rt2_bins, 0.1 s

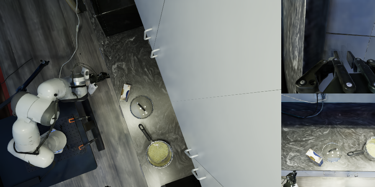R 521 317 -80, 85 -9 -52, -53 -11 -84, 25. Camera 662 19 1404, 2 6 -100, 93 -36 0

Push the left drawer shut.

0 128 128 128 128 128 128 182
